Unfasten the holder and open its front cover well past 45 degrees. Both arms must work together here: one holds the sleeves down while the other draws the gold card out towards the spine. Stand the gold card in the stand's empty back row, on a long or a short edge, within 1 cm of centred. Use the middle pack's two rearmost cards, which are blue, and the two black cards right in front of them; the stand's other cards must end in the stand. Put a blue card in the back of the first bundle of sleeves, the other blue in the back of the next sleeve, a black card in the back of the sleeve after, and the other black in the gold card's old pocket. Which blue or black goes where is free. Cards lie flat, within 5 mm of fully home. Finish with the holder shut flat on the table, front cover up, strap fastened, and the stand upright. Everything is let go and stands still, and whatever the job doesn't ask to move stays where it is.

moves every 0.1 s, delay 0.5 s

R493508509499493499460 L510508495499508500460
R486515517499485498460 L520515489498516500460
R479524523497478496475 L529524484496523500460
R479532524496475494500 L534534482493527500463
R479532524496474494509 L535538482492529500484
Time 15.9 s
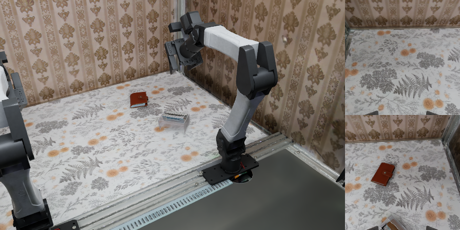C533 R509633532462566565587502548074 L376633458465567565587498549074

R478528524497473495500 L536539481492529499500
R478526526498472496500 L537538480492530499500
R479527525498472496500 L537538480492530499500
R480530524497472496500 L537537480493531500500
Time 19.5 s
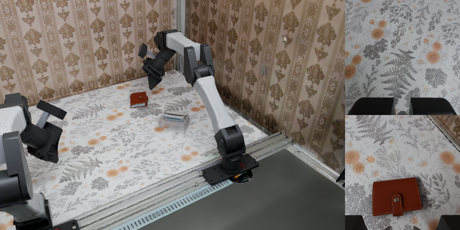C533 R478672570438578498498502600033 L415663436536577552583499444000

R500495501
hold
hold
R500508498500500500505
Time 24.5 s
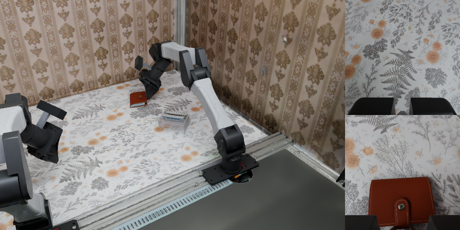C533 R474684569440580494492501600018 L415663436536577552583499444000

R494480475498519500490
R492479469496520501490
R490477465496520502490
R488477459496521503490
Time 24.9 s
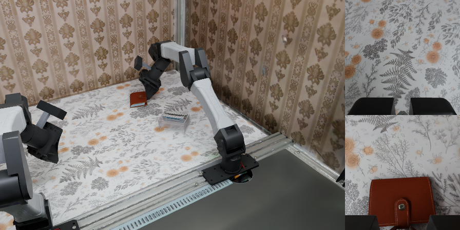C533 R474684569441581495494501600018 L415663436536577552583499444000

R486476455496522503490
R500500500500500500490
R500500500500500500490
R499498507501496502490
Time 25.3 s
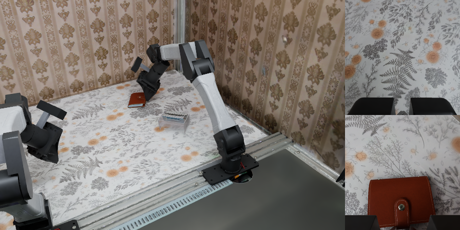C533 R474684565443582508512498599018 L415663436536577552583499444000

R498498505502497503490
R499498506502498503490
R499492506502498503490
R500486506502498503490
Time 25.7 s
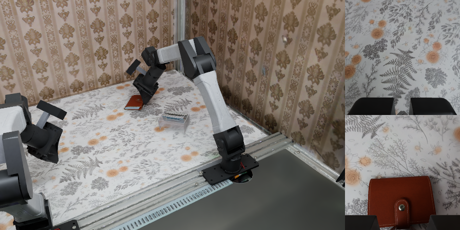C533 R472684558448584514524499597018 L415663436536577552583499444000

R500480507502498503490
R499475507502498503490
R499469506503498504490
R498463507504499505490
R494462500505506506490
R489460493507514507490
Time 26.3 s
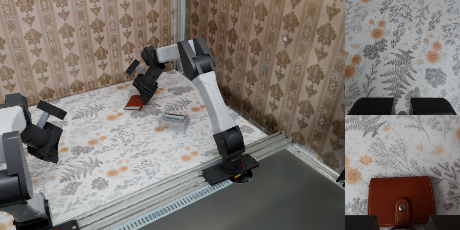C533 R472684558448585513523499597018 L415663436536577552583499444000

R488459484507520507490
R487456474505523506490
R485456470505523507490
R485456471505523508490
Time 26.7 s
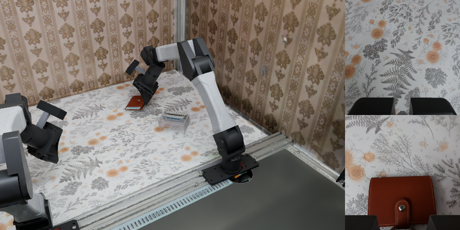C533 R473684557451587509522502597018 L415663436536577552583499444000

R487457472506523508490
R487457474507523508490
R487458473507523509490
R486459473507523510490
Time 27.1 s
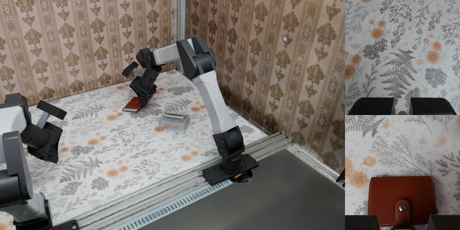C533 R471684550455587519538499592018 L415663436536577552583499444000

R486459473507524510490
R485460473507524510490
R484461473507524511490
R485462473507524511490
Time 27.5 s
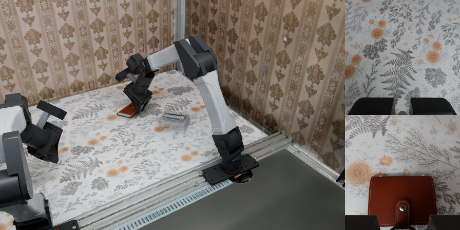C533 R468684539461588527553498585018 L415663436536577552583499444000

R486463473506524511490
R487464472506524511490
R489464484506518512490
R489464485505517512490
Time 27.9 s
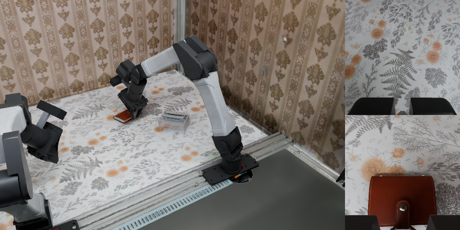C533 R464684525470588537570494571018 L415663436536577552583499444000

R490465486505516512490
R489465487505515512490
R487465490504510512490
R486465491503509513490
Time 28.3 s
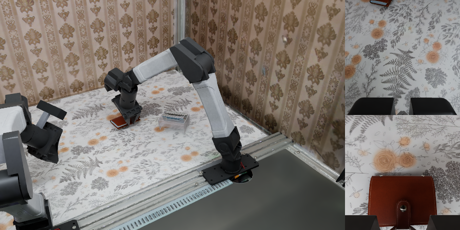C533 R460684514480587546582490556018 L415663436536577552583499444000

R485465494502508513490
R484465494502507513490
R482466495502506513490
R481466497503506513490
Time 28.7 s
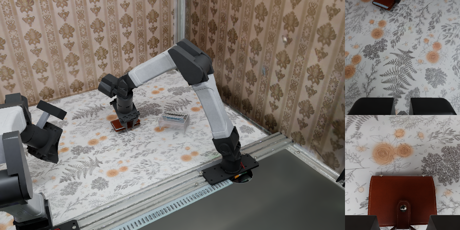C533 R460684508487585551589488543018 L415663436536577552583499444000

R482466498503507512490
R483468498503507512490
R483471500503506512490
R485473502502504511490
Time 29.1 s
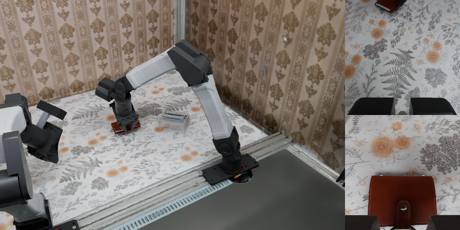C533 R460683504490585552592488537018 L415663436536577552583499444000

R487473504502503510490
R487473505502502510490
R487474505501501510490
R487474505501501509490
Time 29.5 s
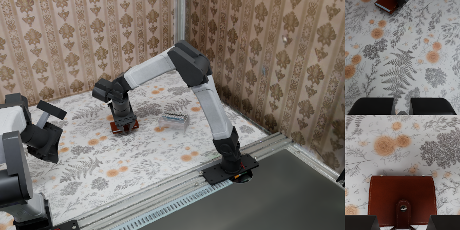C533 R459682501492584554594489532018 L415663436536577552583499444000

R488476504501500509490
R492479502501500507490
R496484501500500505490
R496487500500500505490
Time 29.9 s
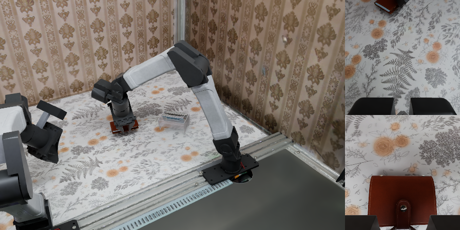C533 R458681501492583554595490530018 L415663436536577552583499444000

R497492500500500503490
R498497499
hold
hold
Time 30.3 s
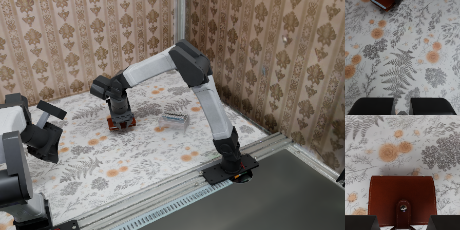C533 R456678501489582555595493530018 L415663436536577552583499444000

hold
R496501488500506500490
R492502476500511500490
R489504467500516500490
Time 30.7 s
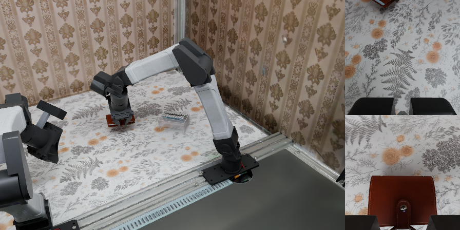C533 R455675501486582556595496530018 L415663436536577552583499444000

R487511464501519500490
R489519466502522499490
R491521469503523498490
R490520471503524499490
R489518474504523501490
R489519479504520501490
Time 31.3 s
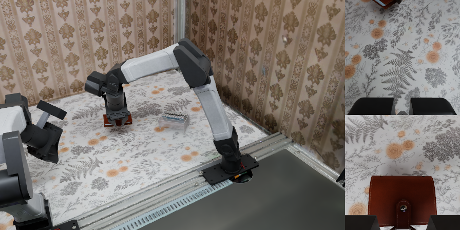C533 R452671493489583555598499522018 L415663436536577552583499444000

R492521482504517500490
R495523486504514499490
R497525488503513498490
R499525489503512496490
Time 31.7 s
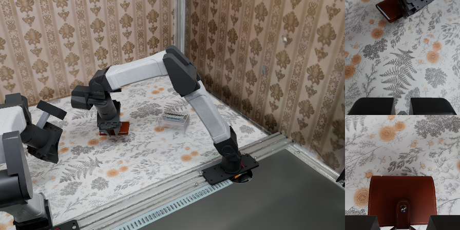C533 R449672480502584555600497502018 L415663436536577552583499444000

R499525488502511496490
R499525487502510496490
R500524487501509496490
R502524489501507496490
